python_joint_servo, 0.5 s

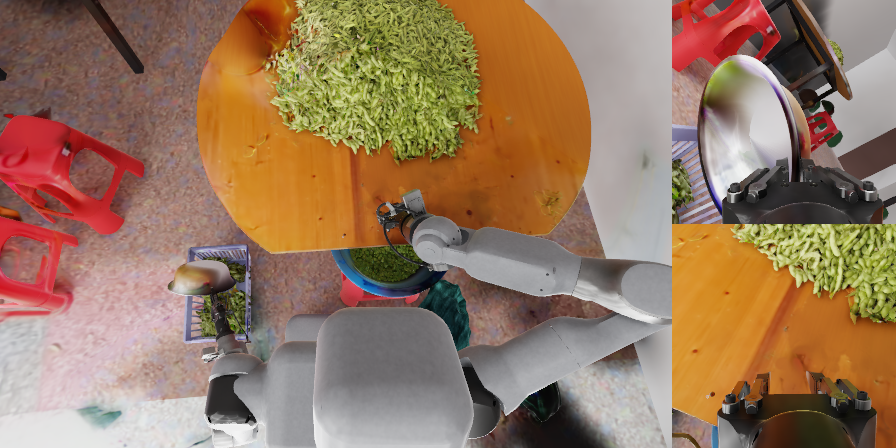R joints -113 -35 79 132 135 -22 42, 444 -102 111, 52 26 -81, 44 -90 0, 40. L joints 78 -79 -42 -38 -92 -18 54, 284 499 -344, 90 40 -14, 32 -41 85, 11. Camera 72 15 1117, 31 2 -95, 1 -100 -1
right.servo_j([-1.964, -0.609, 1.371, 2.300, 2.361, -0.391, 0.737])
right.gripper.move(0.040)
left.servo_j([1.359, -1.383, -0.737, -0.671, -1.602, -0.306, 0.938])
left.gripper.move(0.011)

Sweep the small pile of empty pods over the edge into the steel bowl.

right.servo_j([-1.959, -0.611, 1.366, 2.300, 2.362, -0.388, 0.734])
left.servo_j([1.406, -1.379, -0.726, -0.748, -1.565, -0.352, 0.925])
left.gripper.move(0.000)
